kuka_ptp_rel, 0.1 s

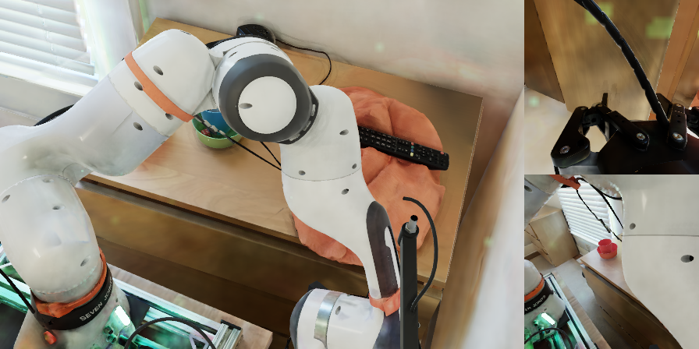R joints -33 59 -36 -127 128 93 -76, 306 -445 -75, 88 -10 -47, 48 3 88, 77. Camera -303 -469 1059, 54 25 -80, 42 -91 0

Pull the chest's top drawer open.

PTP_REL {A1 0.01, A2 -0.02, A3 0.16, A4 0.02, A5 0.21, A6 0.36, A7 -0.34}
GRIP(78.1)
